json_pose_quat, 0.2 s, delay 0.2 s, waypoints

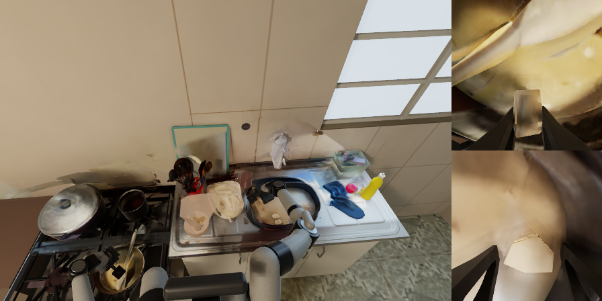R 544 -289 127, 13 5 -99, 89 43 14, 56. L 289 507 76, 24 9 -97, -75 65 -12, 23. Camera -129 -46 1221, 70 -4 -71, -8 -100 -2
{"right": {"position": [0.544, -0.289, 0.127], "rotation": [0.042, 0.529, 0.846, 0.057], "gripper": 0.056}, "left": {"position": [0.289, 0.507, 0.076], "rotation": [0.127, -0.416, 0.901, -0.009], "gripper": 0.023}}

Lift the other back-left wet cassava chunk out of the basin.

{"right": {"rotation": [0.043, 0.528, 0.846, 0.056], "gripper": 0.000}, "left": {"position": [0.290, 0.508, 0.076], "rotation": [0.129, -0.413, 0.901, -0.016], "gripper": 0.048}}
